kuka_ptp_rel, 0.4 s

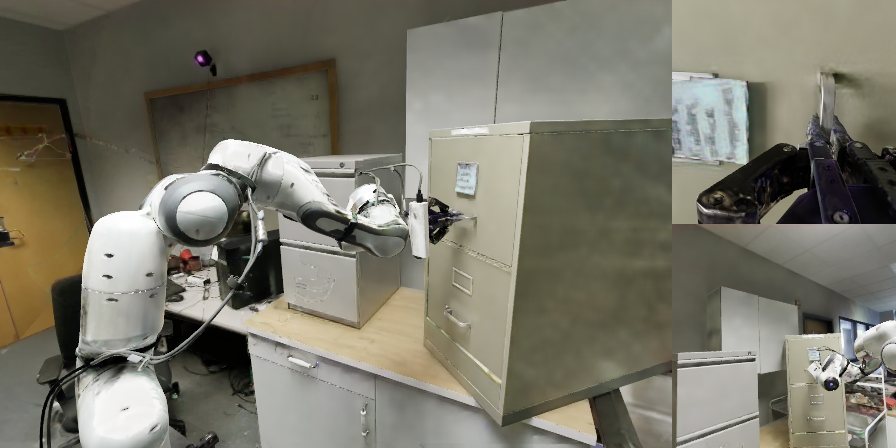R joints -17 12 -6 -98 -142 151 56, 731 -351 534, 75 -65 6, 4 -4 -100, 10. Camera -180 -548 744, 81 53 -24, 54 -84 -4

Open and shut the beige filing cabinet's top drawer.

PTP_REL {A1 0.41, A2 -2.42, A3 0.09, A4 -3.13, A5 0.27, A6 -0.55, A7 -0.33}
GRIP(49.6)
